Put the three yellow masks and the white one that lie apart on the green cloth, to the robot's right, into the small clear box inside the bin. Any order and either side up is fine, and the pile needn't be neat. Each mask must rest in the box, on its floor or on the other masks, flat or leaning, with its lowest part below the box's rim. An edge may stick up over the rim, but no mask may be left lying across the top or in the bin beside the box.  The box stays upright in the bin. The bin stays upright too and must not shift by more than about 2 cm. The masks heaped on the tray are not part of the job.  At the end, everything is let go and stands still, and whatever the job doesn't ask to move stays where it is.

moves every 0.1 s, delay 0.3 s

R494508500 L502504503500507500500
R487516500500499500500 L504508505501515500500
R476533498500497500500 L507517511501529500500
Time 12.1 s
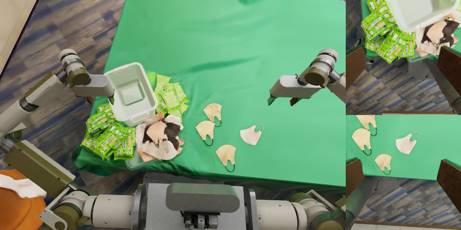C570 R610711339500600498600500497084 L424712342502600498600498496084

R466545498500497501500 L509524515501540500500
R463551496499496501500 L510527516501543500500
R463552496499496500500 L511527517501544500500
R462552496499496500500 L511527517501545500500
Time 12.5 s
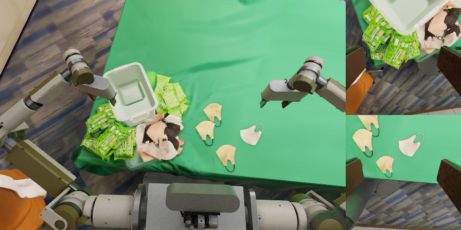C570 R602721339501600499600499499084 L426717345502600498593498463084

R461553496499496500500 L512528517501545500500
R462552496499496500500 L511528517501544500500
R461553495499496500500 L511527517500544500500
R461552496499496500500 L511527517500544500500
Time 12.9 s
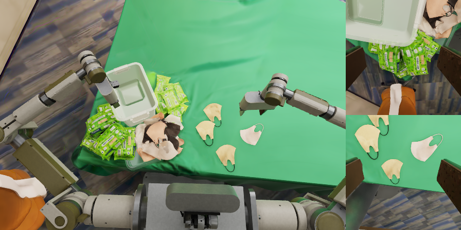C570 R584745339501600499600499505084 L431731354501600499539499408084

R461552495499496500500 L512527517501545500500
R461552495499496500500 L511527517501544500500
R460554494498496500500 L511528517500544500500
R461552494499497500500 L512527517500544500500
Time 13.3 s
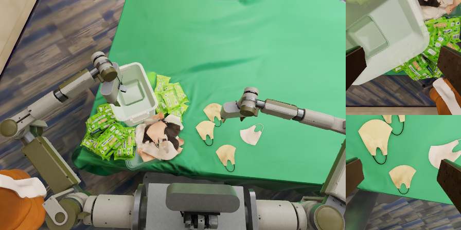C570 R570764338501600499599499510084 L435742361500600499479499402084

R462551494499496501500 L512526516501543500500
R471538494499497501500 L508518511501531500500
R481526495 L505511507500519500500
R490513498 L503504504500509500500
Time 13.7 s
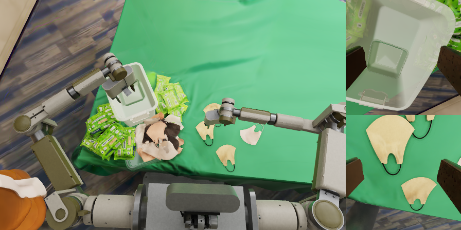C570 R554786338501600499599499516084 L439754369500600500421500439084

R497504499 L502500501
hold
hold
hold
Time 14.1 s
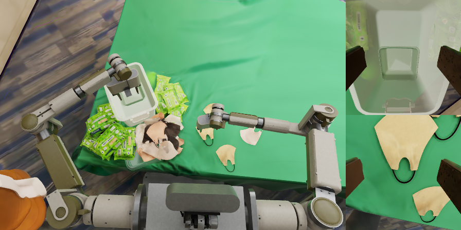C570 R547795336501600498598500517084 L441758372500600499408499460084

R501508498
R502514495
R505527488
R508537485
R507535486
R505530489498500499500
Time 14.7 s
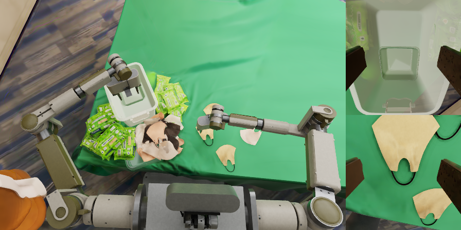C570 R548799336500600499598500517084 L441758372500600499408500460084

R502519494
R500509498
R500504499
hold
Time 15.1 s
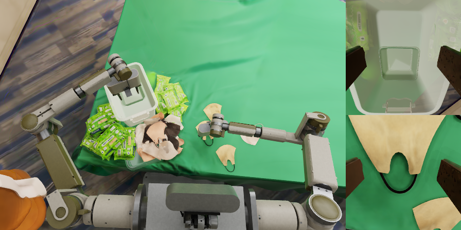C570 R550813331501600498599499517084 L441758372500600499408500460084

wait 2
R499505498
R498510496501500501500
R498508499
R499505504
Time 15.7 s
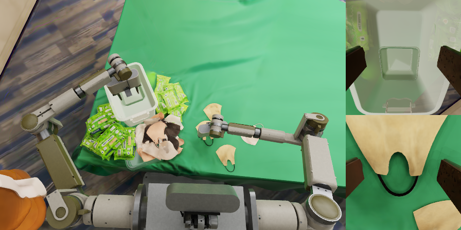C570 R550814330501600498599499517084 L441758372500600499408500460084

R499503503
hold
hold
hold
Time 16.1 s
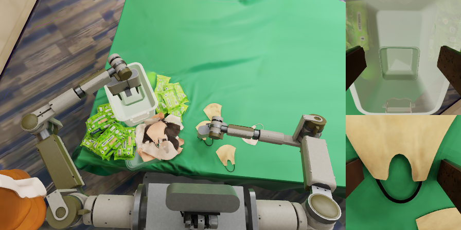C570 R549817330500600498599500517084 L441758372500600499408500460084

hold
hold
R500501500500500500489
R500501500500500500489
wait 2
